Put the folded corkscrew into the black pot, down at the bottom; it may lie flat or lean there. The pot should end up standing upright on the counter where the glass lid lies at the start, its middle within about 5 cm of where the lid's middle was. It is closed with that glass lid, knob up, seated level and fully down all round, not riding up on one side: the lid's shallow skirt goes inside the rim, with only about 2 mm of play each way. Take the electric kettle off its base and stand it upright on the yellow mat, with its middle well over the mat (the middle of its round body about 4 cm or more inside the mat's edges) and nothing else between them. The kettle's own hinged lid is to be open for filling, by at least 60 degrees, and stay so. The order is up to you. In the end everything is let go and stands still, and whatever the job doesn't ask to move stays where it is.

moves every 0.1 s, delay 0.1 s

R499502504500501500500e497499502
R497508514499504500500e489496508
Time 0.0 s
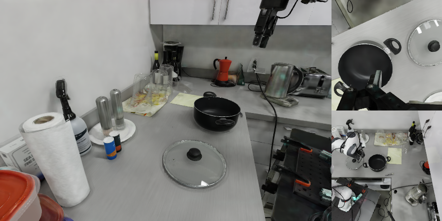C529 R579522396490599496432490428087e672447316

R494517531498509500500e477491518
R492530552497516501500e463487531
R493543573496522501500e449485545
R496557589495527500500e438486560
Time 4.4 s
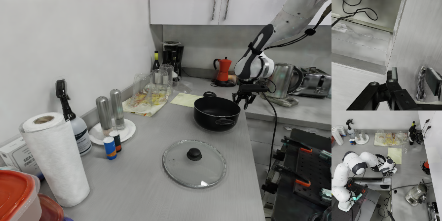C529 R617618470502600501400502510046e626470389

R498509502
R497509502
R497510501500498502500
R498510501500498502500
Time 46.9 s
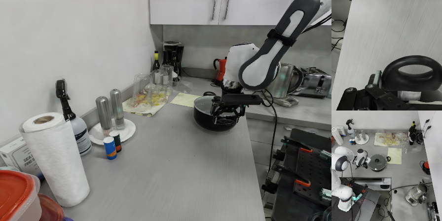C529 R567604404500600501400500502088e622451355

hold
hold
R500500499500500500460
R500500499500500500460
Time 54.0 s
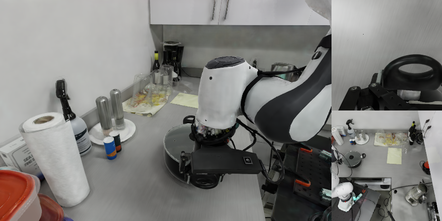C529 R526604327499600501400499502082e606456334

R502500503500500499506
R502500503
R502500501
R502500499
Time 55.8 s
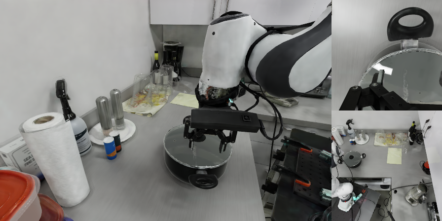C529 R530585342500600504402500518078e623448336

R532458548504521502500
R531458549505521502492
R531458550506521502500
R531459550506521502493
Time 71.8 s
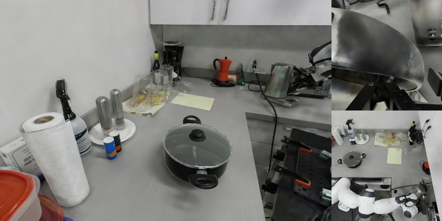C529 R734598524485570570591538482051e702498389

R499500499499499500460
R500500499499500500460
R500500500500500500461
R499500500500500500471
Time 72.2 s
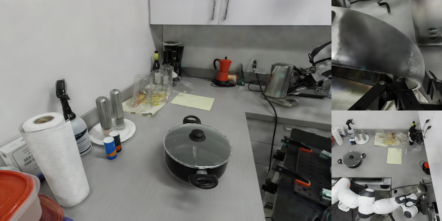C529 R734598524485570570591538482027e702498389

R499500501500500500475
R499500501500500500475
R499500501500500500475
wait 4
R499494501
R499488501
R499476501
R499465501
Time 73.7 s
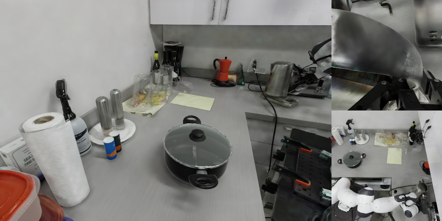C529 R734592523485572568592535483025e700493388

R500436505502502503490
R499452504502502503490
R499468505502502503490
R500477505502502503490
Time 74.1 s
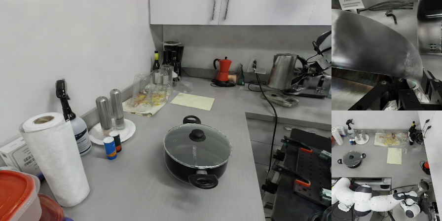C529 R734579522485572568592535483025e698485386

R501479507502502503490
R502476509503502502490
R502475510503502502490
R501478509503501502490
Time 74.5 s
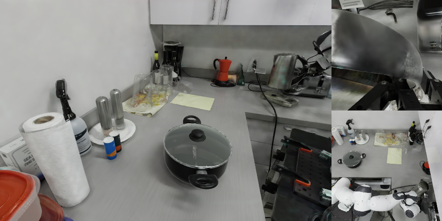C529 R734579521485572568592536482025e698484385

R501485508503501502490
R500493506
R500501504
R500505502
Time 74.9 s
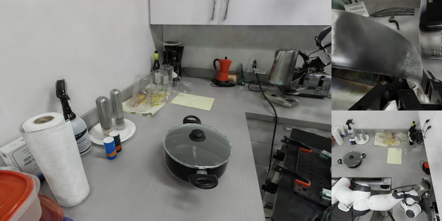C529 R734573523485571569591537482025e697482384

R501505502
R501505502
R501504502
R502502502
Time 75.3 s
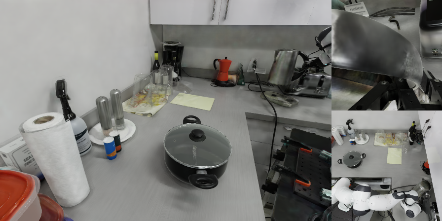C529 R733574523484570569590538481025e697482385

R503500502
R503498502
R503498502
R502499501
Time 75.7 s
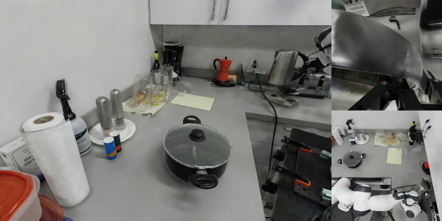C529 R734574523484570570591539482025e697483385

hold
hold
hold
hold
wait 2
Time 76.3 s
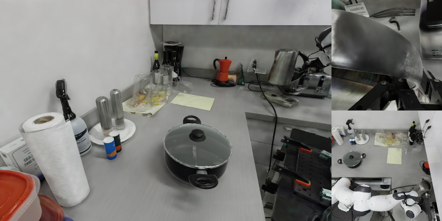C529 R734574524484570570591538482025e697483385

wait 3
R490500503499499500490
R480500506500498500490
R467500511500496500490
R456501513500495500490
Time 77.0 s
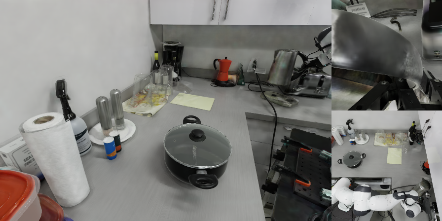C529 R732574525484569570591539483025e697483385

R458502511499496499490
R457503511499496499490
R457503510499496499490
R459502508499496500490
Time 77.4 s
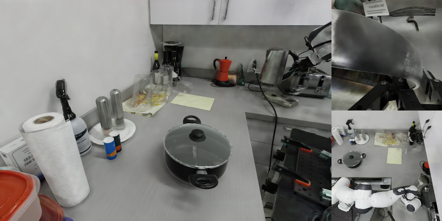C529 R719573530480569570591539488025e694484388

R457502509499496500490
R456502509498496500490
R458502509498496500490
R456502509498496500490
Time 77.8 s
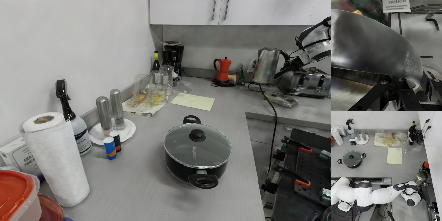C529 R706573534476568569592539494025e691484390

R455503508498496500490
R458503507499497500490
R457503506499497499490
R455503504498497499490
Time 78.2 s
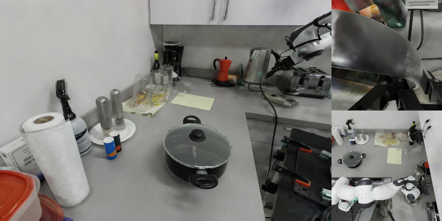C529 R693573538472568568592539499025e687484393

R457504502498497499490
R455504500498496500490
R454503497498496500490
R456503496498496500490
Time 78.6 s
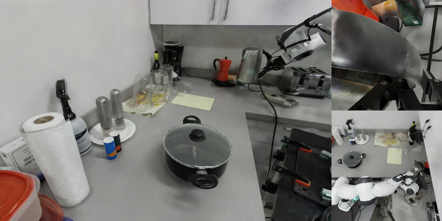C529 R679574540469567567592539503025e683484395

R456504493498497499490
R454504491498497499490
R456504490498497498490
R454503487498496499490
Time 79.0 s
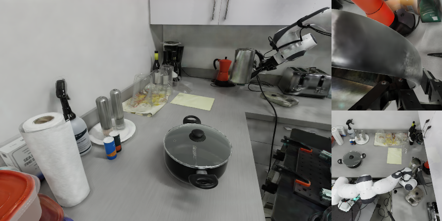C529 R666575540466567566591540507025e680484397

R454502485498496499490
R457501484498496499490
R456501483498496498490
R455501482498496498490
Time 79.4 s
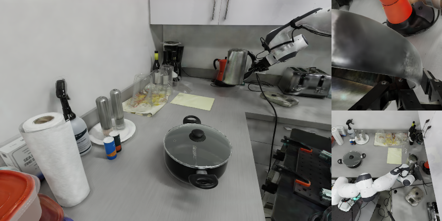C529 R653576539463567564591541511025e678484397

R457500481498496498490
R455500480498496498490
R455499480498496498490
R457498480499496497490
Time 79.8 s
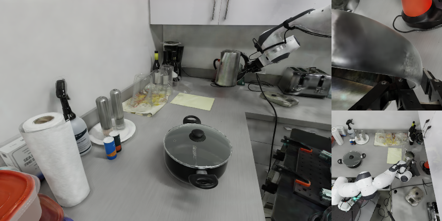C529 R638577536459567562590541515025e674483399

R456498480499496497490
R455497480499496497490
R458497480498496498490
R457497480498496498490
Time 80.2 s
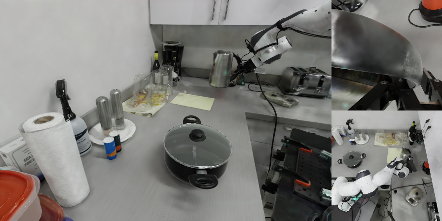C529 R624578533457567560589540519025e670483400

R456497480499496498490
R459496481499497498490
R457497481499497498490
R456497482499496498490
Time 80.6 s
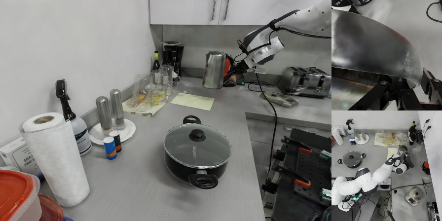C529 R611579530454567558589540523025e666483401

R457498482499497498490
R456498483499497498490
R456499483499497498490
R458500484498497498490
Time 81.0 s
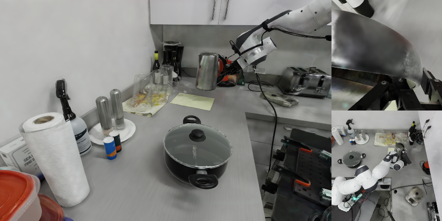C529 R597579527452567556588540527025e661483402

R463512486498497498490
R469523488499498498490
R476527492
R486536496
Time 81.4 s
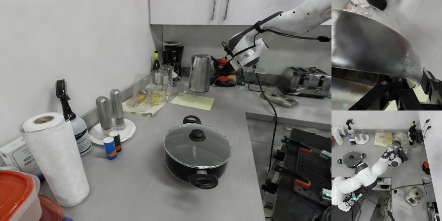C529 R585582522450568554587540530025e656484403

R493537500
R497534504
R497523507
R496517507502498499490
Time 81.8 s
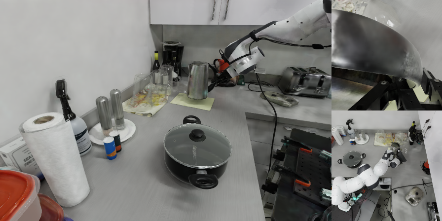C529 R583593520451570553587540528025e655490406

R494512507503498500490
R493509506503497499490
R493505504503497499490
R493505503502497499490
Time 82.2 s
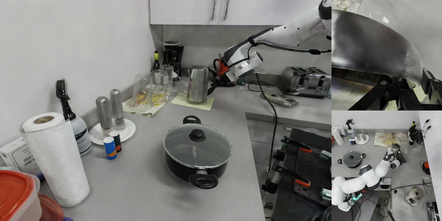C529 R584599521452570553587540527025e655495408

R493505503502498499490
R493505502502498499490
R493504502503497499490
R492504502503497499490
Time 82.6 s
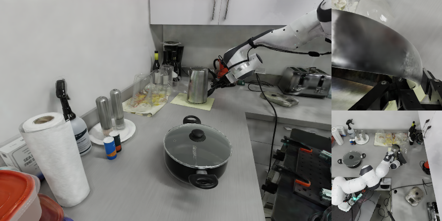C529 R584602522452570553588540527025e656497409

R492505502503497499490
R493505501502497499490
R493505500502497499490
R494504499502497499490
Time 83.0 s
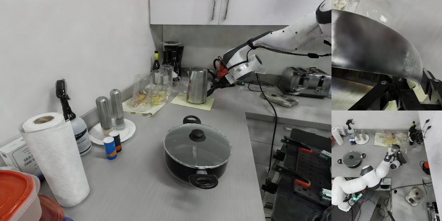C529 R584602522452569554587540527025e656499410

R494504499502497499490
R494504498502497499490
R494504498502496498490
R495504498501497498490
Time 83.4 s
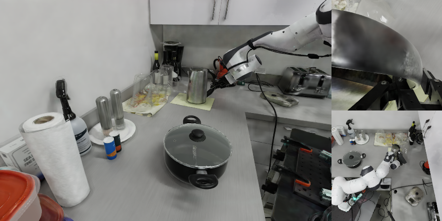C529 R583602522451569554587540528025e656500410

R496505498
R498505497
R498506497
R499505496
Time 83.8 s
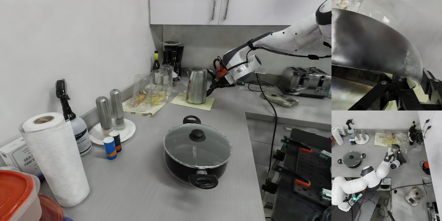C529 R583602523451568554587539530025e656500410

R499505497
R500504497
R501504497
R502504497
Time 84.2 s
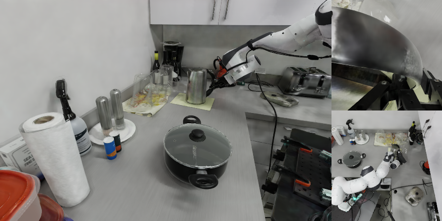C529 R582602523450568554587539531025e656500410

R502504497
R502504497499500499527
R502504497499500500527
R502504497499500500527
R503503498500500500519
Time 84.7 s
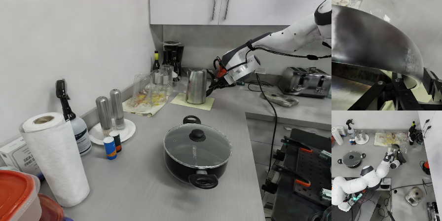C529 R582603522451569554587539530037e655500410

R504501499500500500510
R504501499
R503500499
R502500499
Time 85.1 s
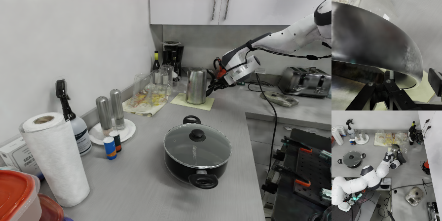C529 R582604522451569553587539530052e655500410

hold
hold
hold
R499498500
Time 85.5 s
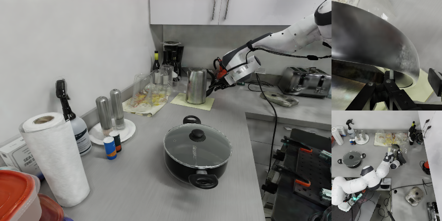C529 R583604522451569553587539529052e656500410

R507487491
R516476482
R527462472
R534452464
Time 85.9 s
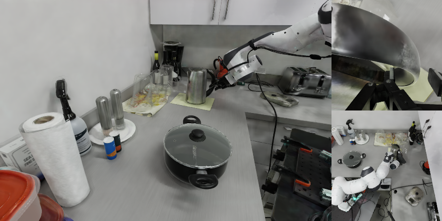C529 R584601520450568554587540529052e659498409

R529440466500499498486
R520433470499499497486
R507430479499499496472
R496427486498499497482
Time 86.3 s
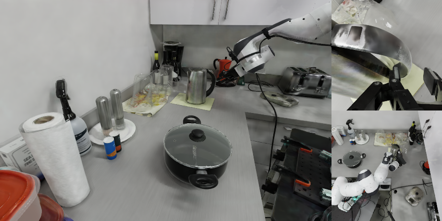C529 R591585515449566555586540531039e667486402

R491425492497500498468
R492425496497501498476
R495445500497502498480
R496465501497502498490
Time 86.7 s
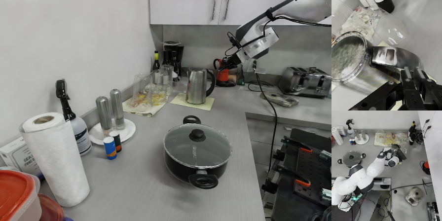C529 R588565514449567554586539533007e661471393

R496482503497502499500
R496493505497502500500
R495496508
R493494510
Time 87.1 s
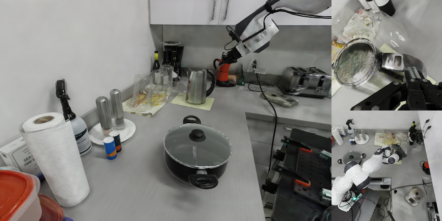C529 R587560514451569554587538531000e655466389

R494492510
R494491509
R495492508
R496492507
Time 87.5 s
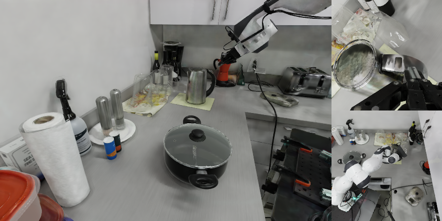C529 R586560515451569554587538531000e654466390

R497493507
R497493506
R497493505
R498495503
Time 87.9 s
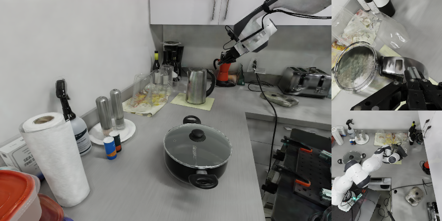C529 R585559515451569554587538530000e653466390

R499497501
hold
hold
hold
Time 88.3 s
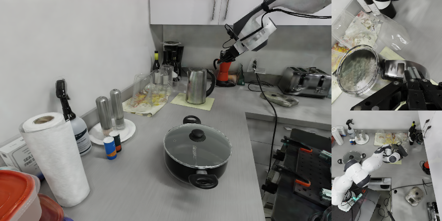C529 R585558517451569553587539530000e652466390

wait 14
R499501501
R498503503
R497505504
R495507505
R493509507
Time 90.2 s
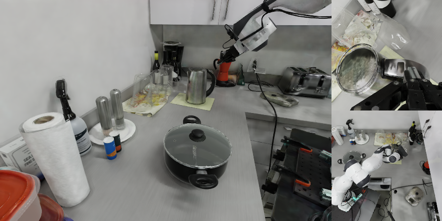C529 R585558516451569553587539530000e652466390

R492509507
R491510509
R491511511
R491511512
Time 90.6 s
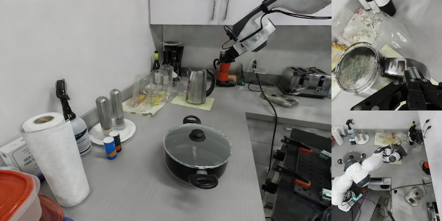C529 R584559516451570553587538530000e651466390

R490511515
R490511517
R490510518
R489510518
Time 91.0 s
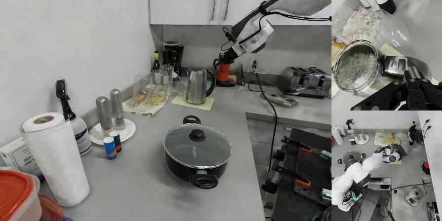C529 R583562516451570552587538530000e651467391

R489510518
R489509518
R489510518502501502500
R489511518502501502500
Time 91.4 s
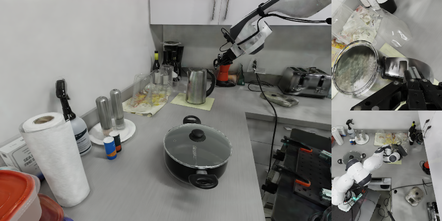C529 R581563517451570552587538530000e650469392

R490511518502501502500
R491512518502502501500
R491512517502502501500
R491511516503502501500
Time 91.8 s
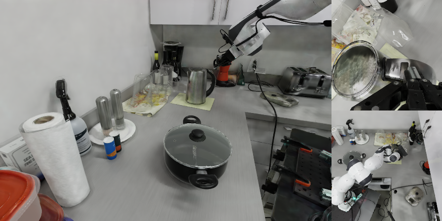C529 R580565518451570551587539531000e649471394

R490511515503502501500
R491512515503502501500
R492510515503502501500
R492511514503502501500
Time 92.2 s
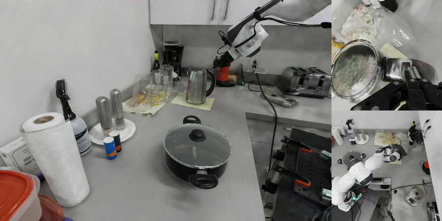C529 R579567518451571551587539531000e649472395

R493512514503502501500
R493511514503502501500
R493512514503502501500
R492512514503502501500
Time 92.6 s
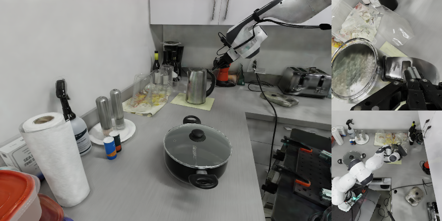C529 R578569518451571551587539530000e648473396

R491511513503501501500
R490514512503501501500
R490515511503501501500
R490515511
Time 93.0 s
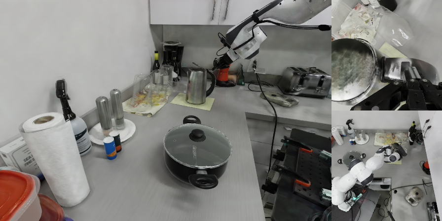C529 R578569519451570552587539530000e648474396

R488517510
R500500500500500500500
R500500500
hold
